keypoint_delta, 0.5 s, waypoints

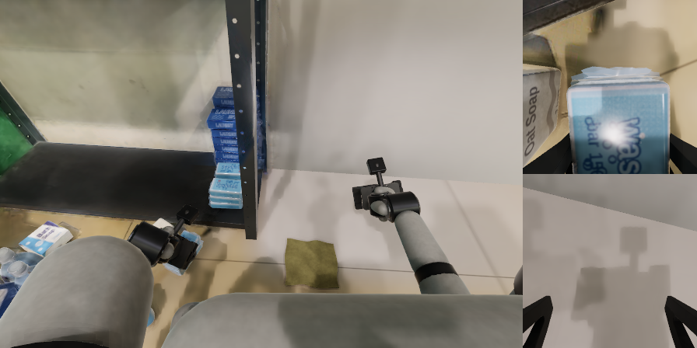R 350 632 518, 14 68 72, 97 -22 2, 89. L -208 659 329, 13 93 33, 91 2 -42, 51. Base. Camera 662, 0 73 69, 100 0 0

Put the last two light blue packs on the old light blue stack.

R500500500500500500500500500 L508407577487498489584495480 B500500500
